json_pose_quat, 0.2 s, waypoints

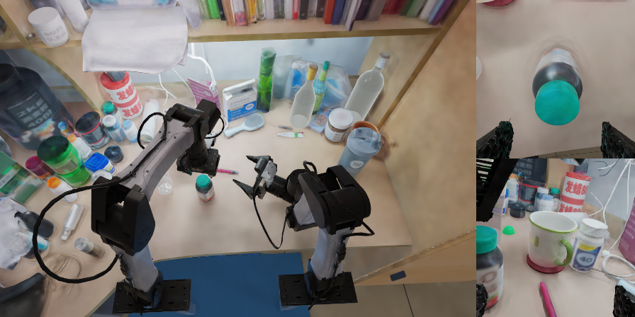R 327 -39 123, 53 85 -4, 84 -52 17, 84. L 309 85 150, 0 0 -100, -20 -98 0, 62. Camera -88 -14 897, 51 -1 -86, -4 -100 -1
{"right": {"position": [0.327, -0.039, 0.123], "rotation": [0.283, -0.598, -0.402, -0.633], "gripper": 0.084}, "left": {"position": [0.309, 0.085, 0.150], "rotation": [0.001, -0.995, 0.102, 0.002], "gripper": 0.062}}

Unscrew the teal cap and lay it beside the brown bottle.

{"left": {"position": [0.306, 0.085, 0.128], "rotation": [0.003, -0.995, 0.102, 0.005], "gripper": 0.063}}
